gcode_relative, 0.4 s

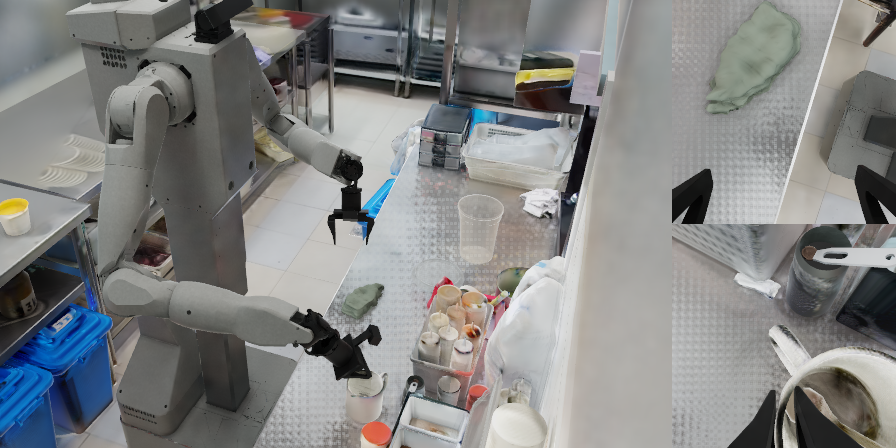R 628 -338 91, 53 34 -78, 53 -85 -1, 11. L 428 97 138, 14 -40 -91, -95 -32 -1, 90. Camera 974 -1422 1302, -30 77 -56, 93 36 0

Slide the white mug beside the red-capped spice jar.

T1 G91 G1 X-1.5 Y-20.8 Z-16.0 A0.1 B-0.1 C0.0 S0.0
T2 G91 G1 X0.0 Y0.0 Z0.0 A0.0 B0.0 C0.0 S90.0
